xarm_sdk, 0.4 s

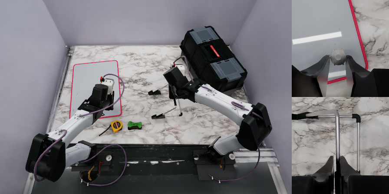R 289 -111 150, 64 6 -77, 8 -100 -1, 5. L 281 223 80, 74 -13 -66, -17 -99 1, 24. Camera -202 35 946, 51 -1 -86, -1 -100 0
right.set_servo_cartesian([288.5, -110.5, 150.0, -179.2, -40.0, 4.1])
right.set_gripper_position(44)
left.set_servo_cartesian([280.7, 223.0, 80.5, 179.5, -48.6, -9.5])
left.set_gripper_position(222)

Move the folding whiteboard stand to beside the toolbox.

right.set_servo_cartesian([212.5, -171.7, 142.5, -180.0, -39.5, -8.3])
right.set_gripper_position(0)
left.set_servo_cartesian([257.9, 119.2, 62.8, 181.0, -49.7, -24.2])
left.set_gripper_position(0)
